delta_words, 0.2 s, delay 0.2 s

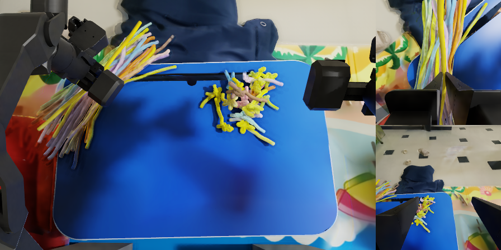R 243 433 210, 1 65 76, 100 2 -2, 86. L -205 645 288, 15 98 17, 79 -1 -62, 2. Camera 716, -1 96 27, 100 1 0

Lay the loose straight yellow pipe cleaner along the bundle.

R right 0 close 45 L left 1 down 8 near 1 tipaway 0 close 2
